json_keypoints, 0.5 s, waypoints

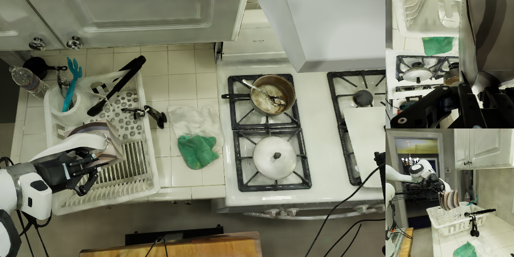R 383 129 280, 32 -62 -72, 94 31 15, 13. Camera 254 -98 975, 28 -2 -96, -8 -100 0
{"arm": {"points": [344.7, 202.9, 366.6, 367.4, 123.9, 277.6, 398.5, 134.2, 282.5]}}

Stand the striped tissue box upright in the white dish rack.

{"arm": {"points": [319.2, 245.0, 313.5, 343.6, 163.8, 228.1, 363.0, 168.3, 231.6]}}
